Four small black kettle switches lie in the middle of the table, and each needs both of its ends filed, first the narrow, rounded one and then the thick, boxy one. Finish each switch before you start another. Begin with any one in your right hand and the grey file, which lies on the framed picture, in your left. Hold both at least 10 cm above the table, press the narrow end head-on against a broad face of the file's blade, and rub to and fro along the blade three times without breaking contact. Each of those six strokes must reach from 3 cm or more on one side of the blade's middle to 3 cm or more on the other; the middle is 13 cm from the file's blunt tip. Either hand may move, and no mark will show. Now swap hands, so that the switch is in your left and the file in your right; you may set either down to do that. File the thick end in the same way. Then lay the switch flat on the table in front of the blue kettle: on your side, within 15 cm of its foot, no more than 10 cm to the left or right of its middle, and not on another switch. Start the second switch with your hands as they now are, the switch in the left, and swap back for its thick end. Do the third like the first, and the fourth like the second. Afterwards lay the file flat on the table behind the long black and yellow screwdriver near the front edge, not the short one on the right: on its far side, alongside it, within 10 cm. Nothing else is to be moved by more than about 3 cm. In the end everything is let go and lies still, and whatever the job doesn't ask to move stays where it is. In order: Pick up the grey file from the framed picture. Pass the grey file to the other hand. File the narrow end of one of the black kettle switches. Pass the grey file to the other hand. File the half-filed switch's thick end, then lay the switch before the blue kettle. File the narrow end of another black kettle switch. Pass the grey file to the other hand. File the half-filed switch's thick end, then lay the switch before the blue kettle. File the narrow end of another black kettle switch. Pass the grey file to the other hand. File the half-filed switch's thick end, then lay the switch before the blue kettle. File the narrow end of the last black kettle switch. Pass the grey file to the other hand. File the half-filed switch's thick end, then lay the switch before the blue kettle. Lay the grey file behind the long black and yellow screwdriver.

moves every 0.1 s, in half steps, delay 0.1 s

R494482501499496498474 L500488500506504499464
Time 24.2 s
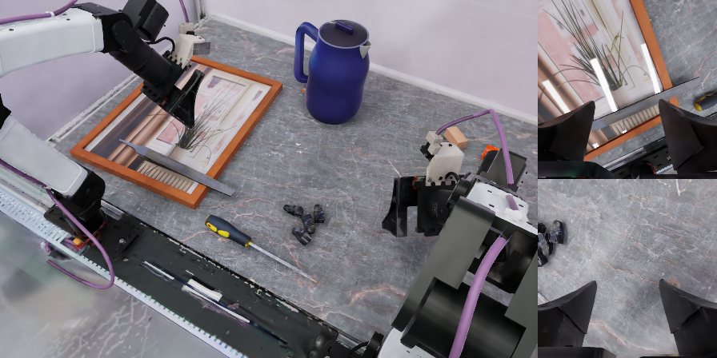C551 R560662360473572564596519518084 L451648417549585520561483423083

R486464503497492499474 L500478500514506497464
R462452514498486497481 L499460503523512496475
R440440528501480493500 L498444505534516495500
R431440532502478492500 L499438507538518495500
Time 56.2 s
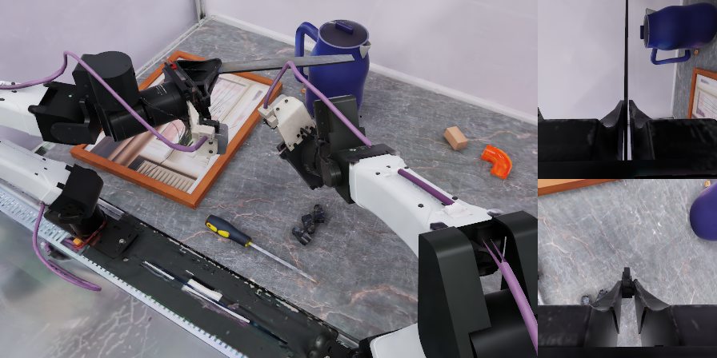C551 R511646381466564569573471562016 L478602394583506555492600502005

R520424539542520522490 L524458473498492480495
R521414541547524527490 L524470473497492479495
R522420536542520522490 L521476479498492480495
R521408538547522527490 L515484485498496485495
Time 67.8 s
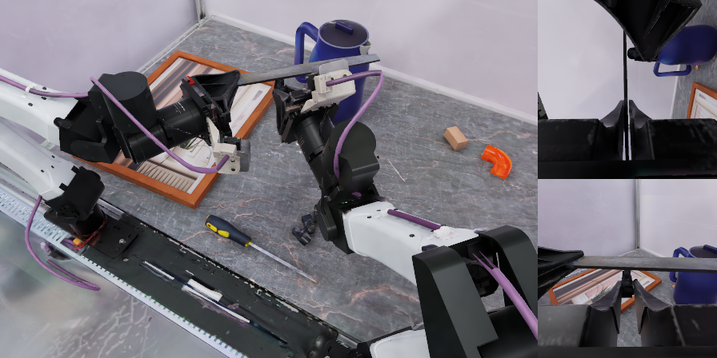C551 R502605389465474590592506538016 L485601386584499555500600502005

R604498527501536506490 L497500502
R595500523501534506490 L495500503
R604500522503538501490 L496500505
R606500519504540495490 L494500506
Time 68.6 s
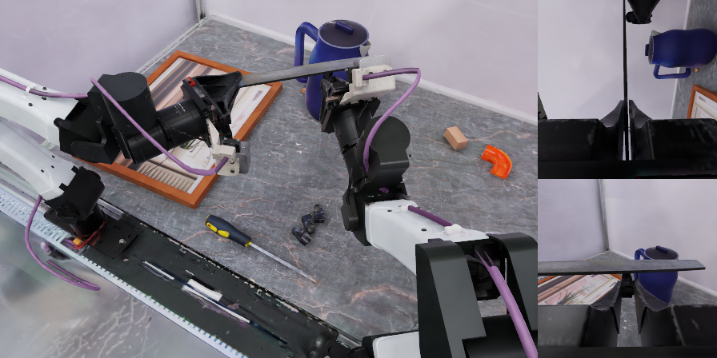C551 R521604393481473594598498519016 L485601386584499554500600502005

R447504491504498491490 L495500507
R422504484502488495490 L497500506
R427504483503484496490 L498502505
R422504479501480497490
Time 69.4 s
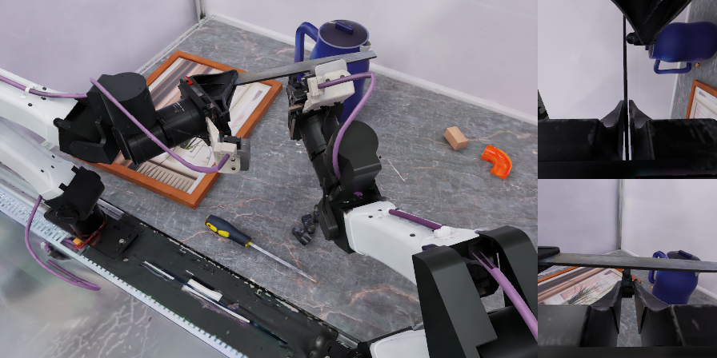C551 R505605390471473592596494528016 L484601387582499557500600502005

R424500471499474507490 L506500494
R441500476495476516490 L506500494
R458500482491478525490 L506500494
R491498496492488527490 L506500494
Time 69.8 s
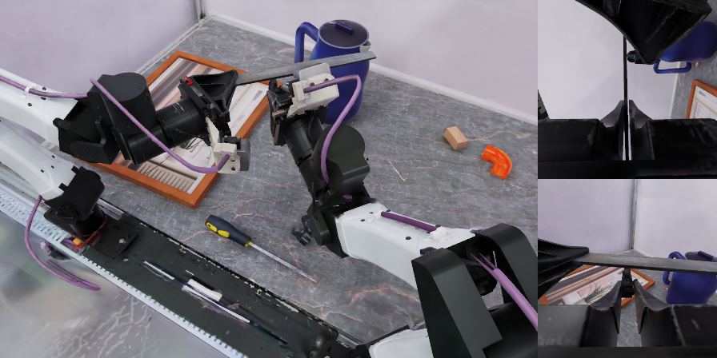C551 R497605387465473590593498535016 L484601387582499557500600502005

R520498507494498522490 L506500494
R551498518497510515490 L506498494
R575498525500518509490 L506500494
R578498525500522509490
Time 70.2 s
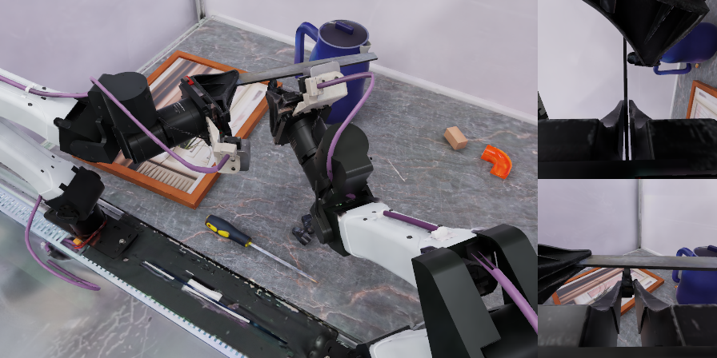C551 R498605387464474589592506539016 L485601387583499556500600502005

R587498525501528506490
R583498522501528506490 L497500502
R585498521503530505490 L493500504
R574498518503528505490 L494500506498494501495
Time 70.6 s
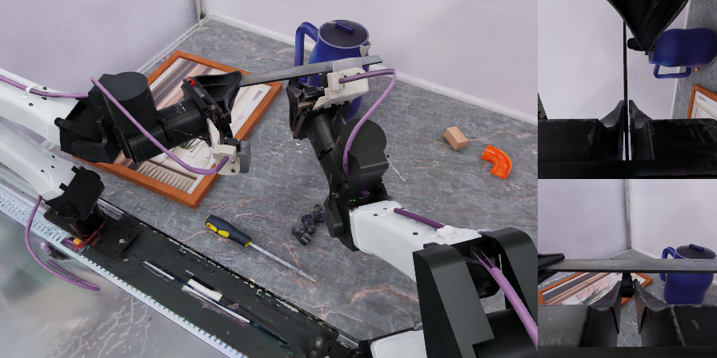C551 R507605390470473592594506533016 L486601386584499554500600502005

R568500515503528501490 L493500504
R565500514502528499490 L494500506
R567500513503528498490 L494500506
R564500513503528498490 L494500506
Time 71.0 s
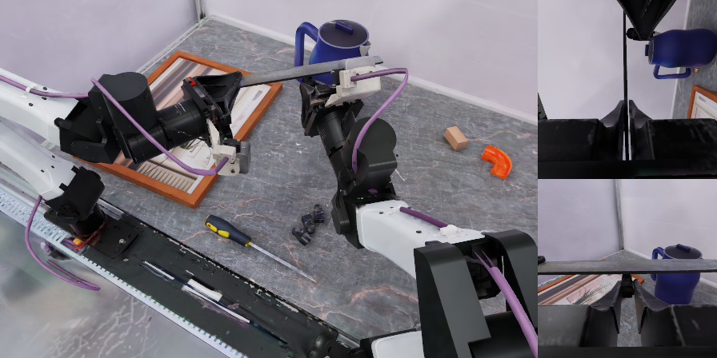C551 R512605392474473593596505528016 L486601386584499554500600502005

R561500512503528498490 L494500506
R559498511503528496490 L494498506
R559500511503528496490 L494500506
R556500510503526496490 L496500505
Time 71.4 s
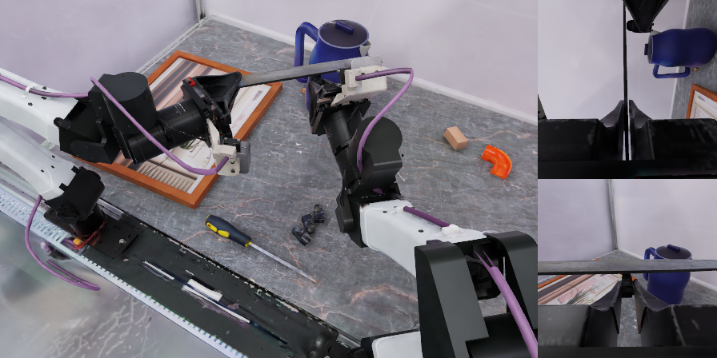C551 R516605393477473594597503525016 L485601386584500554500600501005

R553498509503524498490 L496498505
R548498508503522498490 L497498504
R542498506504522500490 L497498504
R538498506503520501490
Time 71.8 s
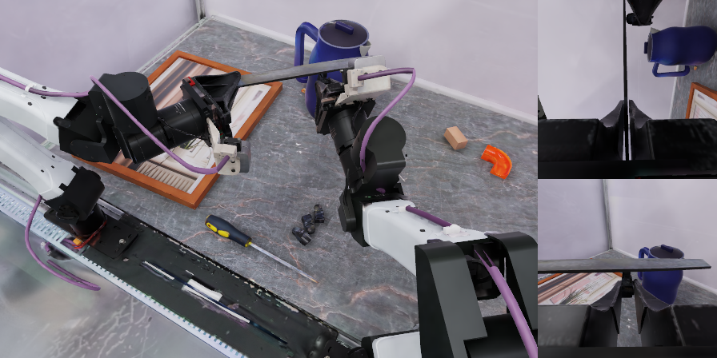C551 R518605393479474594598501522016 L485601386584500555499600501005

R538498506503520501490
R537498505504520503490
R537498505504518503490
R532500505502518503490
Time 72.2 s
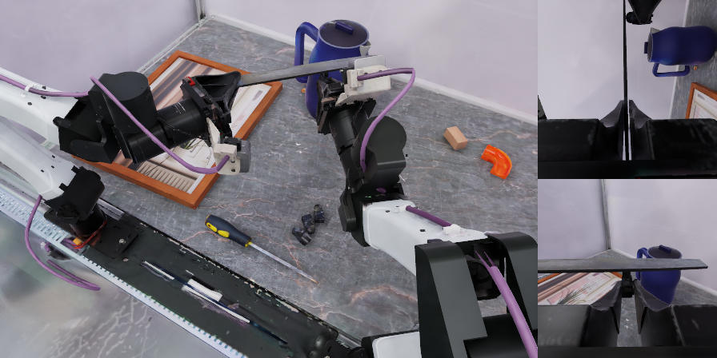C551 R519605393480473594598500520016 L485601386583500555499600501005

R527500503502514503490
R515504503501508502490
R505506502
R500506500
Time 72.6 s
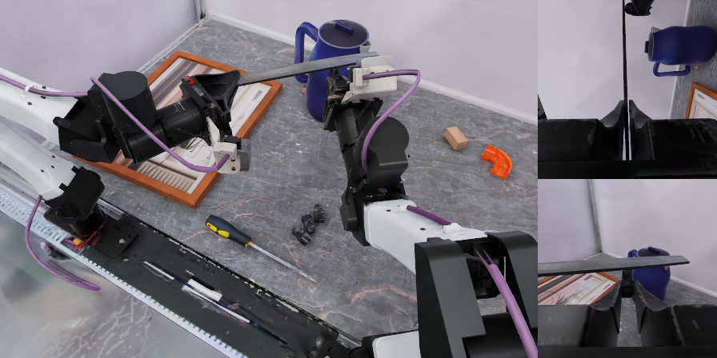C551 R523604394487471595599500513016 L485600386583499556500600501005

R496508497
R495508498
R495508498
R495506498
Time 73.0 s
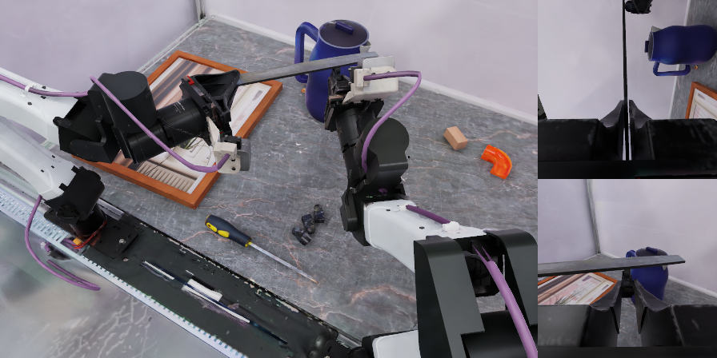C551 R524604394488471595599500512016 L485600386583500556500600501005

R495506498
R495504498
R493504499
R493502499
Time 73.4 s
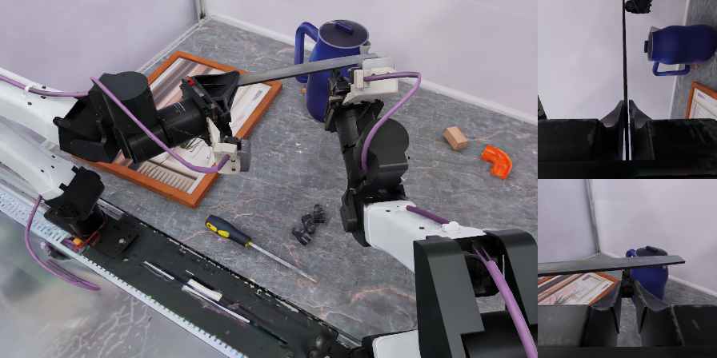C551 R524604394488471595599500512016 L485601386583500556499600501005

R495502498
R493524499493498499490 L502480499
R493544499487498498490 L502460499
R494574501477498496490 L500444500
R494596501471496493490 L498426501499500494495
R493604504466496492490 L497426502498500488495
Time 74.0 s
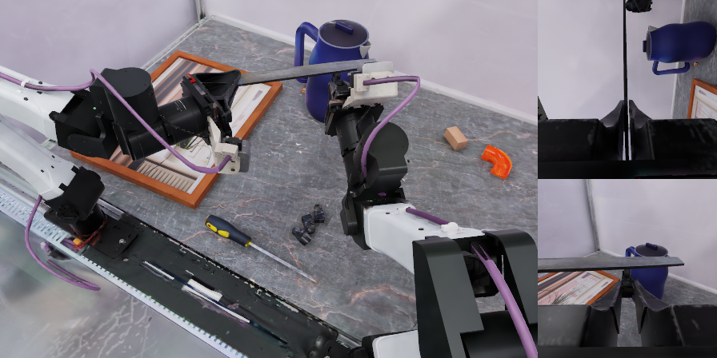C551 R524606393489472595599501512016 L485600386583504555493600502005

R487616505455494484490 L474430523497498481495
R478620505445490475490 L454434546496496477495
R478614505446490477490 L453436547495496475495
R473604501445488475490 L448440551494496473495
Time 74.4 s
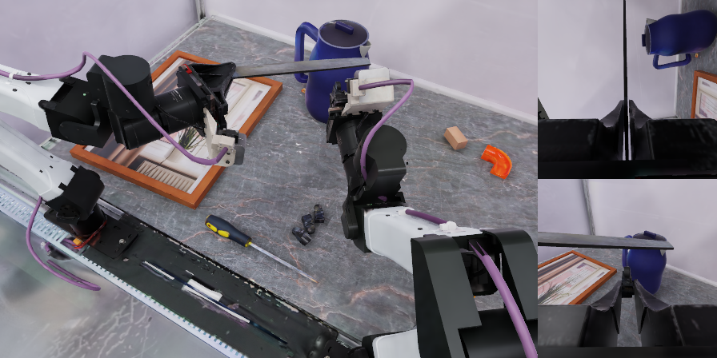C551 R525614393489482598599497511016 L481598390581507558489599503005

R468584500450484475490 L453456547497498479495
R465574499451482474490 L452470554497500483495
R467566498459484479490 L464472538499502482495
R465574494454482480490 L463470536499504482495
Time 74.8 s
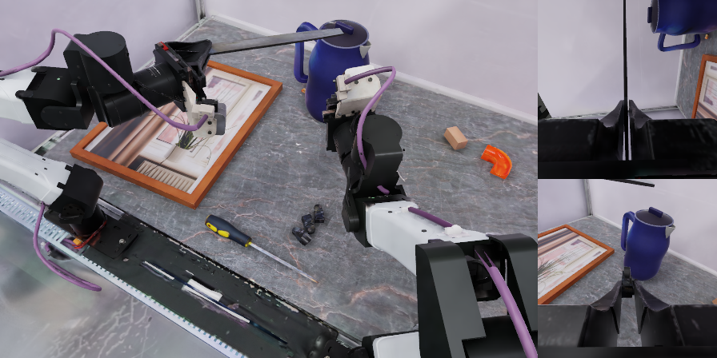C551 R525620394487497599599489513016 L471595401577506564491600501005

R460580490452482479490 L466468537501506481495
R456576490451480477490 L462468544501506481495
R451582486444476474490 L465466540502504478495
R450594484438472470490 L481460520502510478495
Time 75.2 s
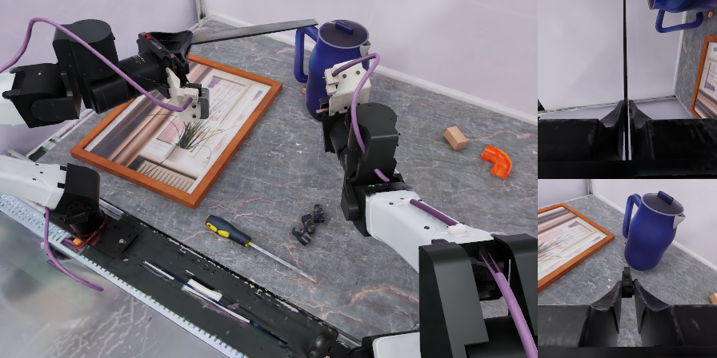C551 R523624395485510598597483517016 L463597410573508568490599499005

R448606481431470467490 L504458500504516477495
R446618477426468466490 L515456490504516477495
R444628469424466467490 L517452486505514477495
R446626464424464467490 L511448491506508474495
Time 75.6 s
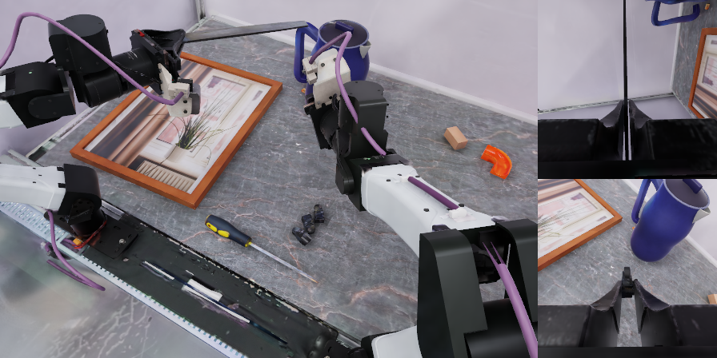C551 R520629397480530593592474528016 L460598412574511566488599497005

R450620459425462468490 L508444493508506473495
R451614456426462470490 L507442496507506471495
R452610451425460473490 L507444496508504473495
R451608445425460473490 L505444497508504473495
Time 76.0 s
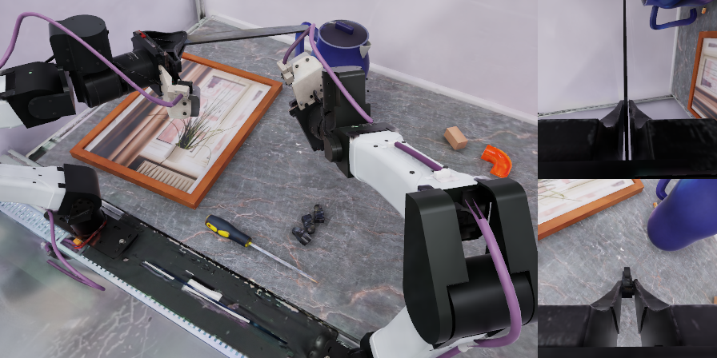C551 R516638399476554581584470545016 L461599411576511564488599497005

R453608439425458475490 L502446499506500474495
R453606437425456475490 L500454500506500478495
R458602432424456478490 L498460501505500481495
R461596430428458481490 L498468501506498485495
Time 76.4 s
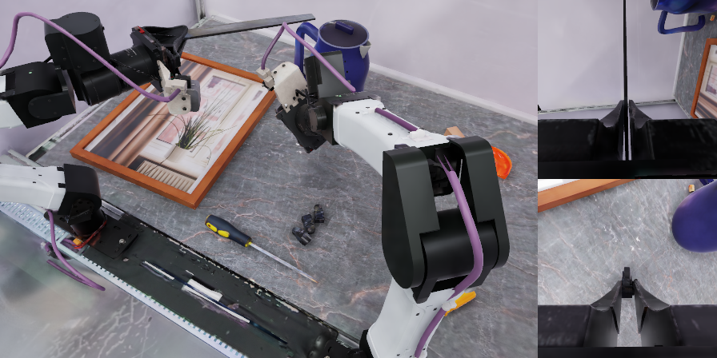C551 R512647400474573563574473562016 L462595411577506564494600499005

R467580424436464487490 L497478499503500489495
R473570421441468489490 L497488499
R475560422445472492490 L498496501
R475552429449474494490
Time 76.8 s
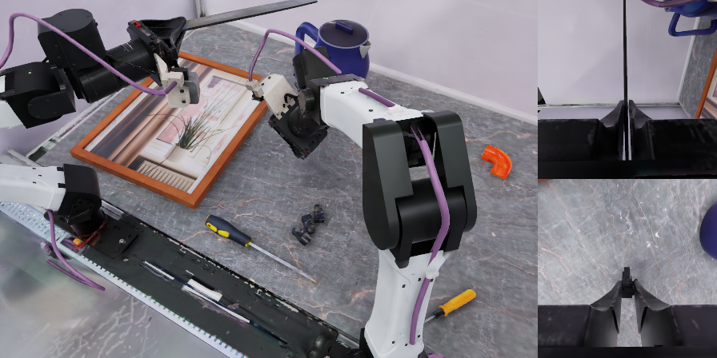C551 R510655399473585546564480574016 L462591411577499564500600501005

R473552430450476496490 L501506502
R474550428452476497490 L501506502
R476548428452478497490 L500506500
R476544428452478497490 L500506500
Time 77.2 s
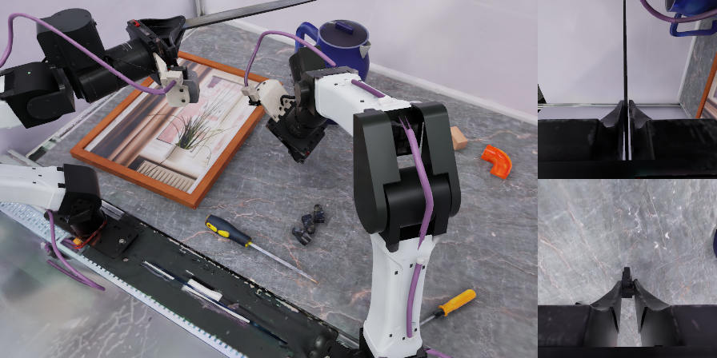C551 R510659399474589536559485580016 L462591411577499564501600501005

R477538430456480499490 L501506502
R477532430461484499490 L501506502
R478528428464486502490 L500506500
R478522432467488502490 L500506500
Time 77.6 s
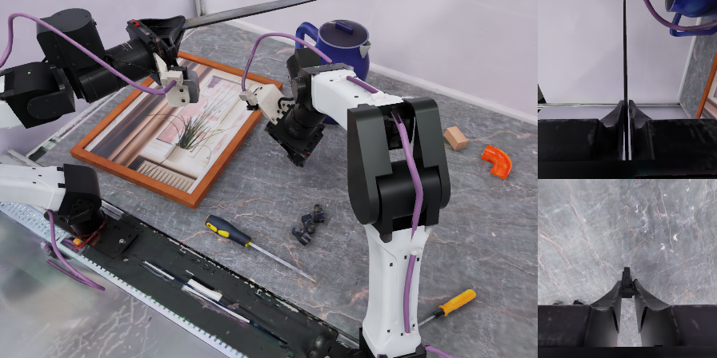C551 R509662399474592530555489583016 L462591411577499564501600501005

R478522435469488501490 L500506500
R478522435469490501490 L500506500
R479520438470492500490 L500506500
R490518444473494501490 L500504500
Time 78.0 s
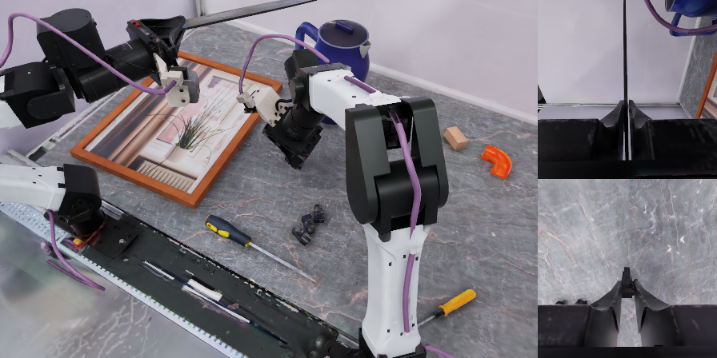C551 R507662397472592526552492585016 L462591411577499564501600501005

R500512454478498498490
R508506466483500498490
R509504475487500498490
R509502483492502498490
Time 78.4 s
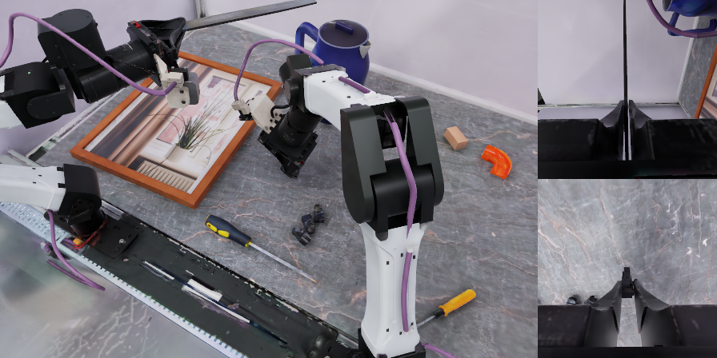C551 R506664392471594518550499586016 L462592411577500564500600500005

R508504489
R507502496
R504502500
R503502501
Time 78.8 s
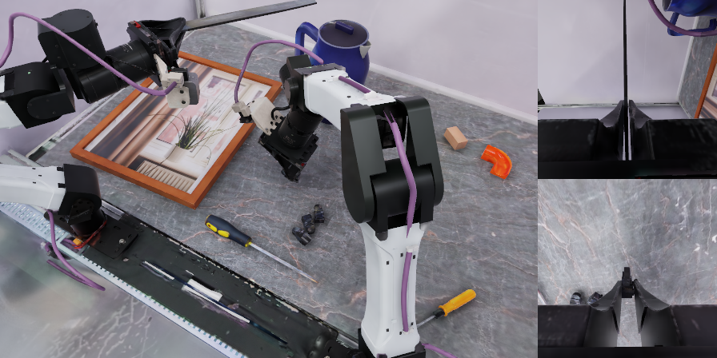C551 R506664390471595515550502586016 L462592411577500564500600500005

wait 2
R504502503
hold
R503510501
R503518501
R503528501
R502536499
R502538499
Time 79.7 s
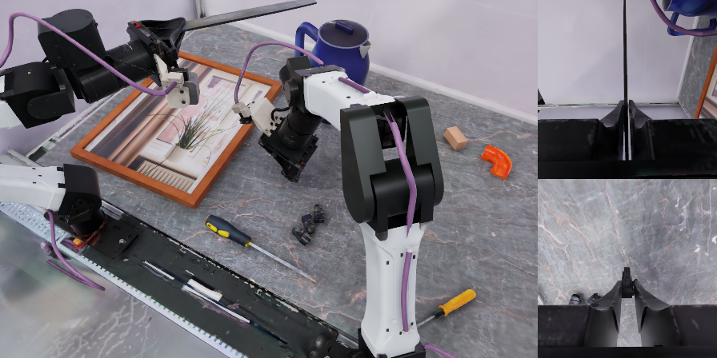C551 R506665390471594516550501586016 L462592411577500564499600500005

R502536499
R503528501
R503526501
R501528502
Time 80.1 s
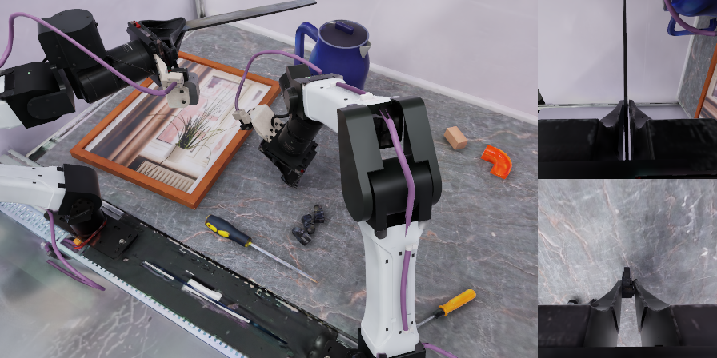C551 R506669390471595515550501586016 L462592411577500564499600500005

R502530499
R503528498
R503522498
R502514499
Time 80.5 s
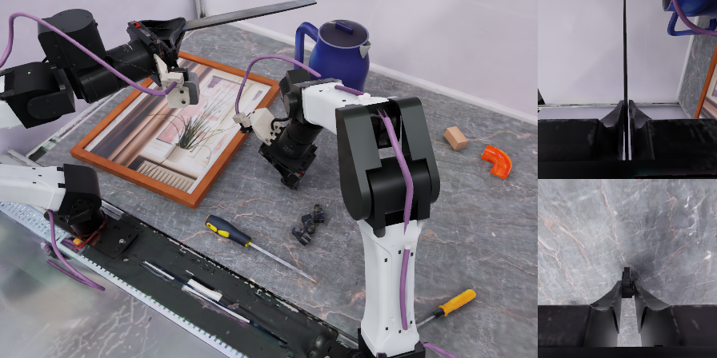C551 R506671390471594515550501586016 L462592411577500564499600500005

R502512499
R503512496
R504512495
R503512496
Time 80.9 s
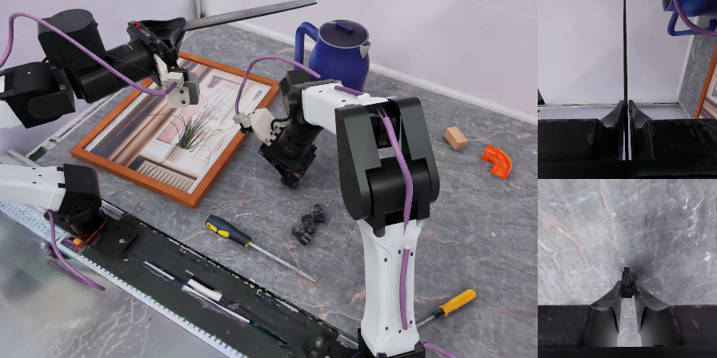C551 R506672391471594516550501586016 L462592411577500564500600500005

R503508498
R503504501
hold
hold
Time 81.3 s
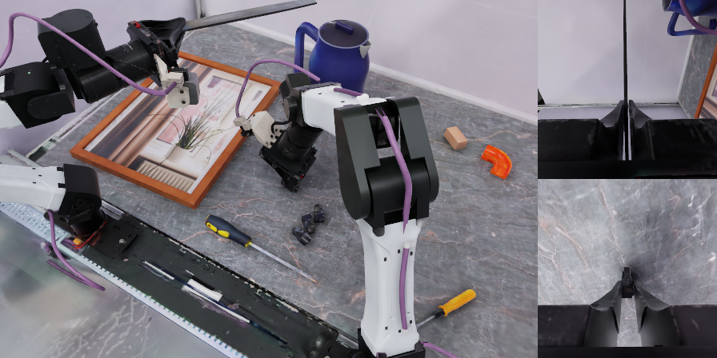C551 R506673390471595515550501586016 L462592411577500564500600500005

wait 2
R499498498500500500528
R499498498500500500528
R499498498500500500526
hold
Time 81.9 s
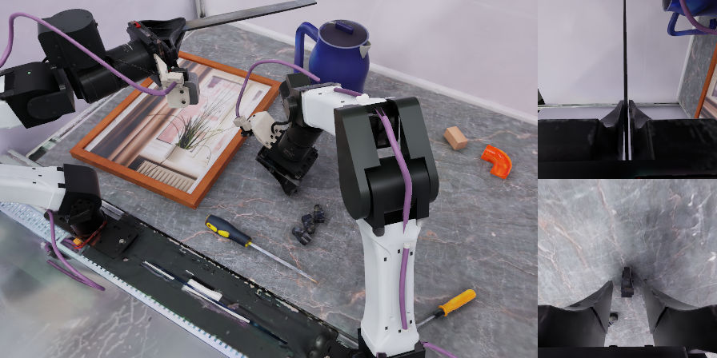C551 R506673390472595515550501586042 L462592411577500564500600500005

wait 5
R500476500
R500456500
R503430498505498504515
R504404500511496508515
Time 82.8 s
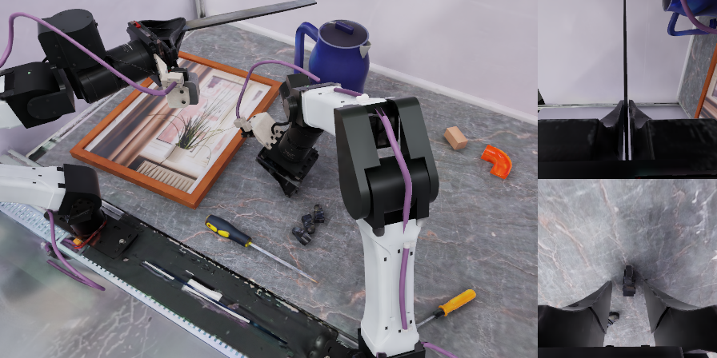C551 R507673389472595514551502586045 L462592411577500564500600500005

R509392495529492518511
R514386492542490527500
R518398483550486532500
R513412486554482532500
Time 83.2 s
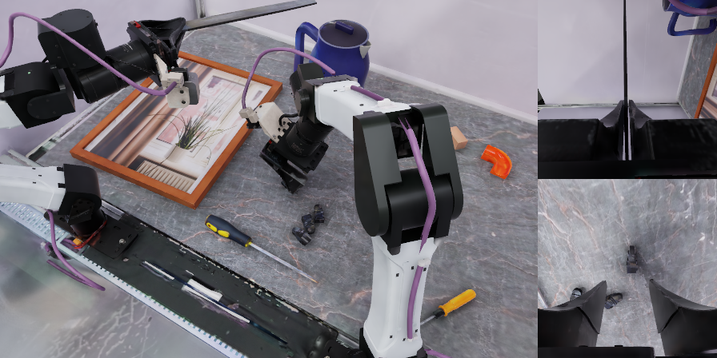C551 R510662385467592522551498586057 L462592411577500564500600500005

R505422497559476532500
R503426501561474528500
R504420503565474526500
R504414503567472522500
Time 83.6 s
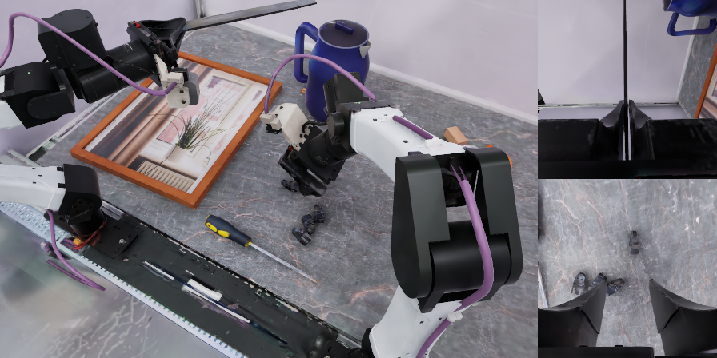C551 R514654380456581538547485587057 L462592411577500564500600500005

R504412503570472519500
R503412501570472516500
R503414498570472511500
R504416495571472509500
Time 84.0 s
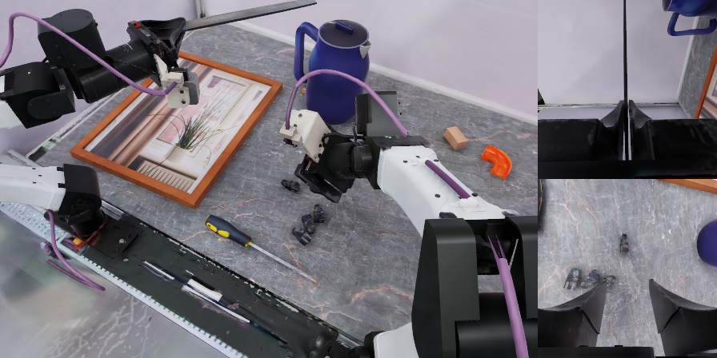C551 R517646376447565554543466584057 L462592411577500564500600500005

R504414495571472504500
R505414493572470501500
R505414493571470497500 L510506497500508500495
R507416487571472495500 L518512495500514500495
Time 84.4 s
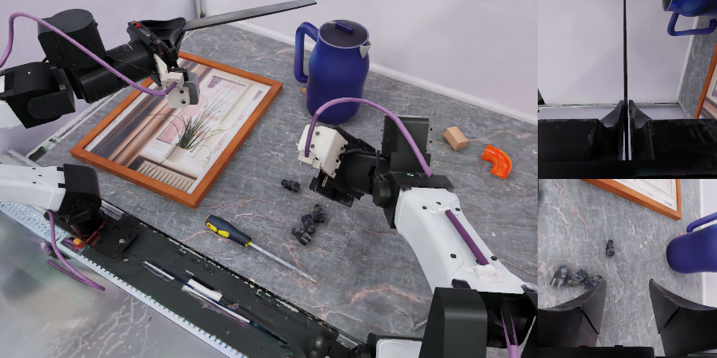C551 R521639374441547566538444574057 L462592411577500564500600500005

R506418485570472491500 L536524491500530500495
R505418481569472489500 L551538485500544500495
R505418481569472485500 L566552479500556500495
R504420479568474483500 L578566471499564503495
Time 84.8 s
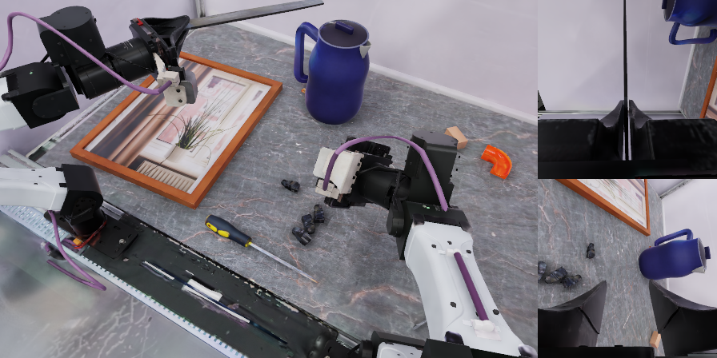C551 R524631371437529572531425558057 L464592412583498556501600501005

R504422479566474479500 L583564463498570501495
R504422477565474478500 L581554457499572498495
R504422482566476475500 L576546456501572497495
R501428486562476475500 L569538455502568495495
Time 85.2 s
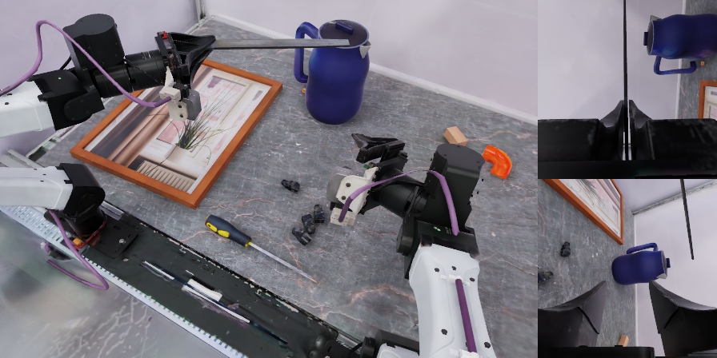C551 R527622368434514573521410537057 L474602411595502532499600499005

R494442490549480477500 L550528458502554495495
R492448498543482478500 L539528460501548497495
R492460502535486481500 L530526463501540497495
R495468507530488484500 L527530471500536500495
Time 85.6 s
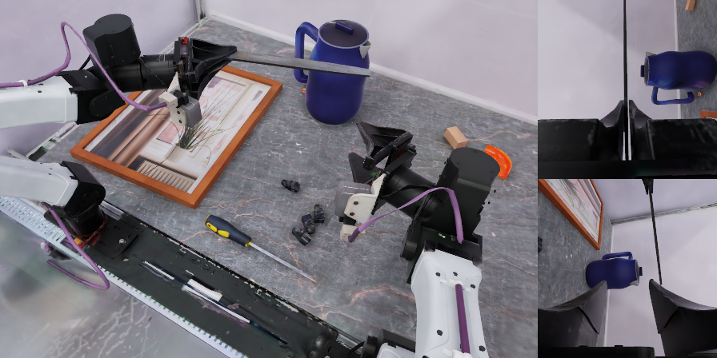C551 R528615367429505571511402517057 L482605408600499508501600500005

R497472506526492485500 L524536477497530502495
R498474505523494487500 L519536480495524503495
R499476503519494489500 L515534482495520503495
R499482503514494492500 L514534483494518506495
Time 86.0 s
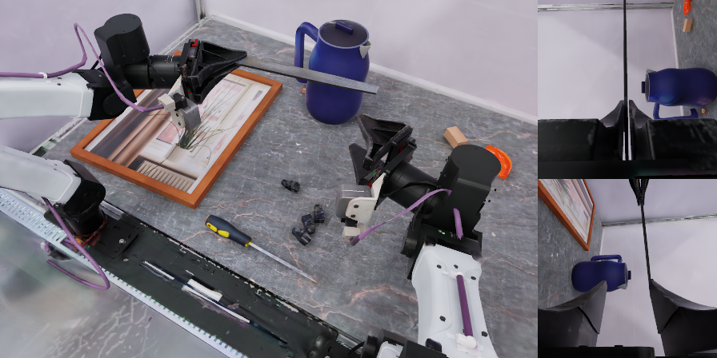C551 R528612369428502569505400508057 L486606406600497494503600501005

R499486503512496493500 L514536488494518506495
R499486503510496494500 L513540490492518507495
R499486503510496494500 L510534492492512507495
R499490503509496495500 L505526493492508507495
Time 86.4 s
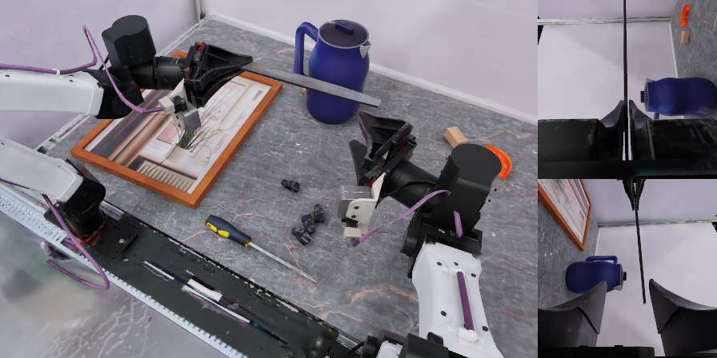C551 R527611369427501568504400505057 L488608405599497486503600501005

R501492502507498496500 L501520493494504506495
R500492500507498496500 L500520496492502507495
R500492500505498497500 L501522497492502507495
R500494500 L502522499492500507495
